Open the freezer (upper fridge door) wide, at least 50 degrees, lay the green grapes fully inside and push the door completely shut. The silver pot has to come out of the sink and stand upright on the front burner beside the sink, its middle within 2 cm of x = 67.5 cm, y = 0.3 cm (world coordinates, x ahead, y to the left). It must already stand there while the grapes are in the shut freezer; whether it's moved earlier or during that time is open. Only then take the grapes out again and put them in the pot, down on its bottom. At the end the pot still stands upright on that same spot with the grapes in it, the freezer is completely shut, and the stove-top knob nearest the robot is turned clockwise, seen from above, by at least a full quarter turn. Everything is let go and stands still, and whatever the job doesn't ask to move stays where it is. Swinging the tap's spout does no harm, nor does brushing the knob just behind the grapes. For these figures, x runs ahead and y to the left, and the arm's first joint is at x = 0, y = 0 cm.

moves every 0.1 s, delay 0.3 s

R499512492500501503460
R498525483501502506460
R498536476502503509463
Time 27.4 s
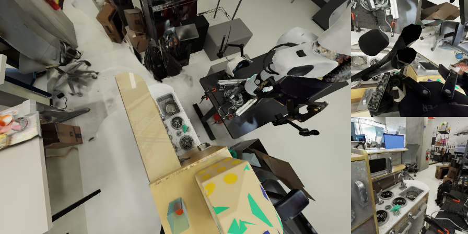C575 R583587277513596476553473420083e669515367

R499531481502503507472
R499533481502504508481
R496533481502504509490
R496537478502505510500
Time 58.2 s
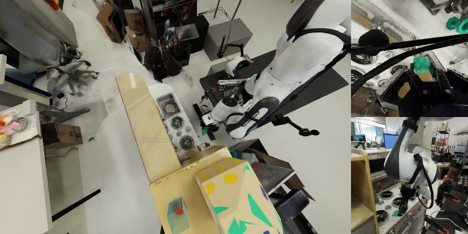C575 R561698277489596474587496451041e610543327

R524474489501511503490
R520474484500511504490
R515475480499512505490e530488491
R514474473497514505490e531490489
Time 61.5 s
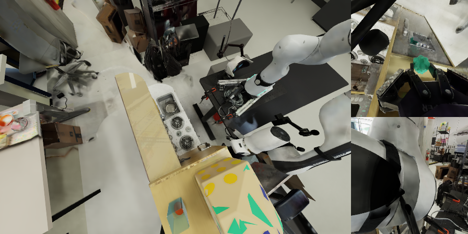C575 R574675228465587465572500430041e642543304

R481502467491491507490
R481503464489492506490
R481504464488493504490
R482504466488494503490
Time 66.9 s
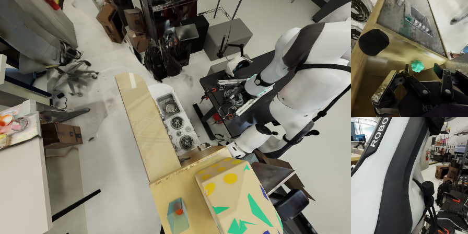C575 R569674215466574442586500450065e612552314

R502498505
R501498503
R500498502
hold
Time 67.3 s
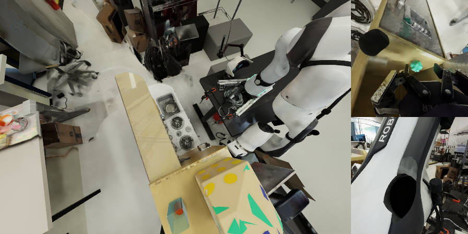C575 R570673217466574442586500450065e613550315

hold
hold
hold
hold
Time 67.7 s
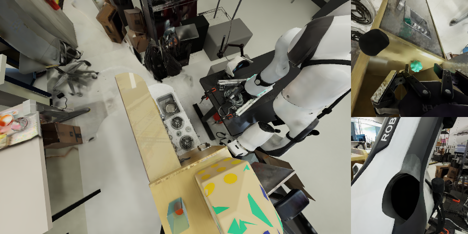C575 R570673218466574443586500449065e614550315

hold
hold
hold
hold
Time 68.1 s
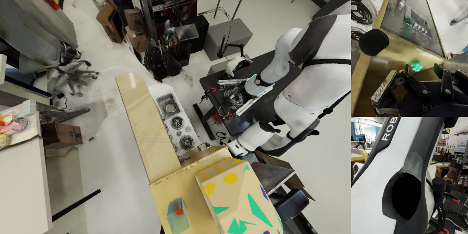C575 R570673218465574443586501449065e614549315

hold
R506501510500497497500
R513500520500494493500
R519497532500492489500
R523493541501491486500
R517492534501493489500
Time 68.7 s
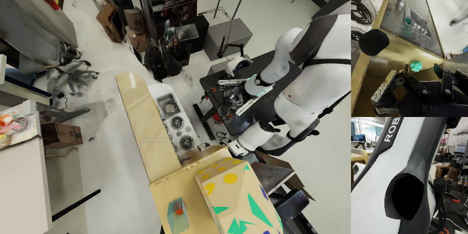C575 R571673218467574442587500450065e614549316

R520480533503494489500
R526470531506495488500
R527448521512500488460
R522429515517505491460
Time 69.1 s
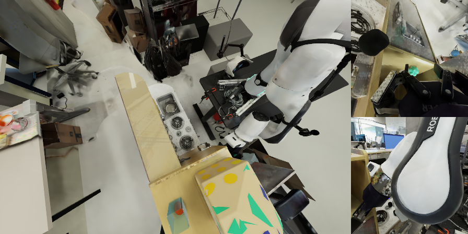C575 R576673228479578440590490456065e608544328

R516414506521509495463
R512427501516508498472
R510421494515510500482
R511424491516512498490
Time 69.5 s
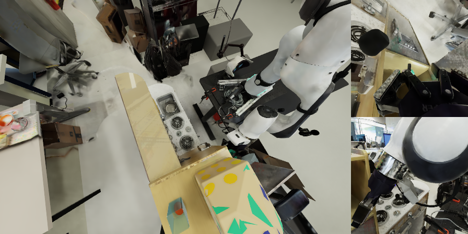C575 R582664235491586450588484456049e617533337

R509424489519513497500
R518427480518514497500
R528432472517514496500
R535451467512512496500
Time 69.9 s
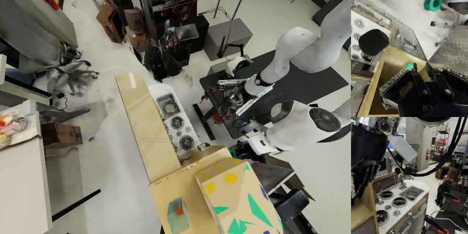C575 R586644235488593466584491446025e641520340

R537468465508510496500
R536481465505508496500
R527492471503506496500
R525496466503504496500
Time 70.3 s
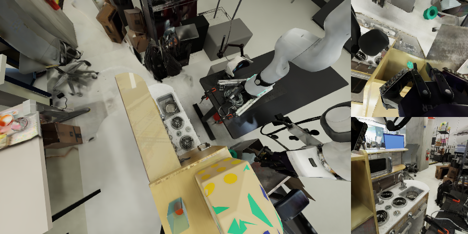C575 R596621230486598485573500432025e649518343

R525498461502503496500
R529497455502503496500
R525498459502502496500
R524500455502500496500
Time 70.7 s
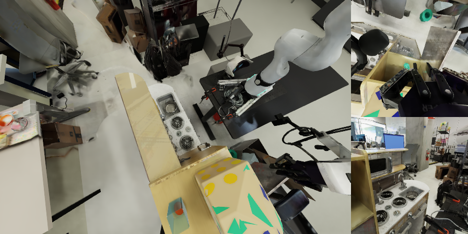C575 R605616224487599490567501426025e650518340

R522502451502499496500
R523503446502499496500
R519504452502499496500
R519506451502499496500
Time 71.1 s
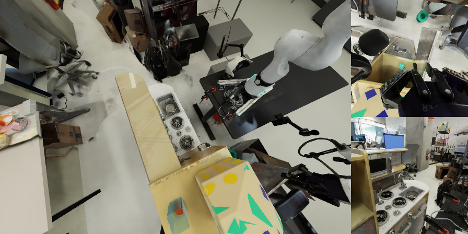C575 R613614215487599491565502424025e648520335

R520508449502498495500
R522509445501498495500
R518509452501498496500
R513522461501499496500
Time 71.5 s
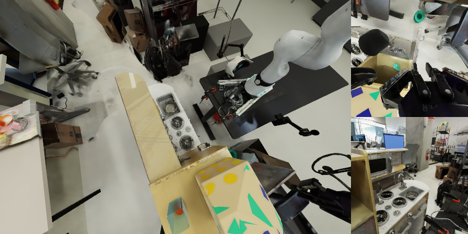C575 R619614205488599492564502424025e645525327

R509535469501499496500
R504546478501499496500
R502552482501499497500
R494542498500500497500
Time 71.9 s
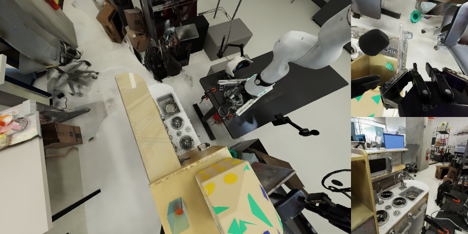C575 R624617195489599493565502424025e642530318

R489529514499501498500
R486517525498502498500
R484507535498503498500
R484500542498503498500
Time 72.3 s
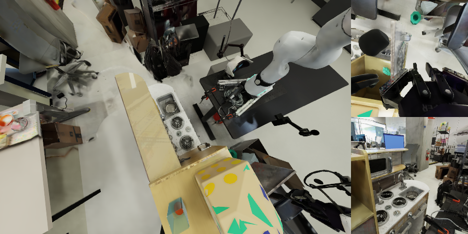C575 R624629194490599495564502423025e640534314

R486497547499503498500
R492497538499502498500
R491499539499502498500
R489501539498501498500
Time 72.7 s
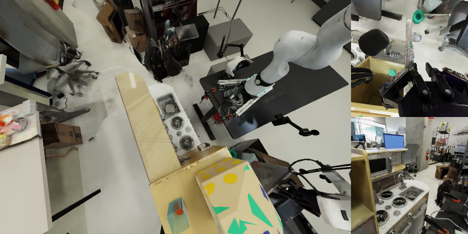C575 R617633202490599495561502421025e640530319

R486502542498502498500
R489502534498500498500
R484502532497500499500
R480502530496500501500
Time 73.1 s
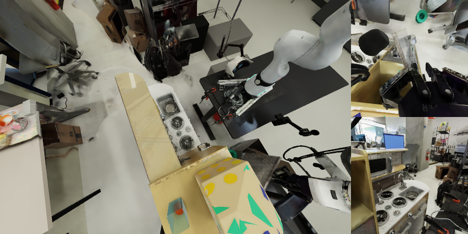C575 R612631214488599495557503418025e642525327

R474502532495501502500
R480501525496500501500
R476499522495499503500
R472499518495499504500
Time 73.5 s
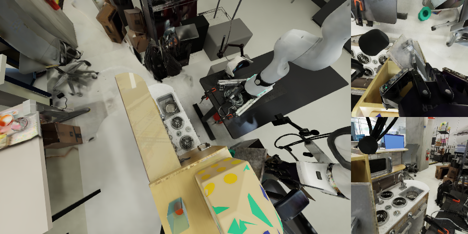C575 R607632222486599494553503415025e645522333

R465499518494500506500
R471500514496499505500
R468500512496499506500
R465499508496499507500
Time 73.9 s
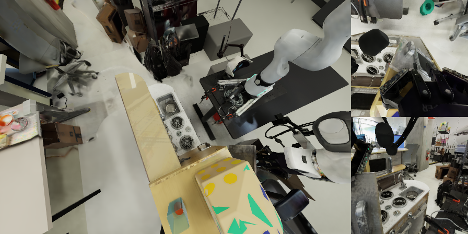C575 R598632230482598491549501413025e647519338

R464499506495500507500
R461500504495501507500
R463500501496501506500
R467501498496500506500
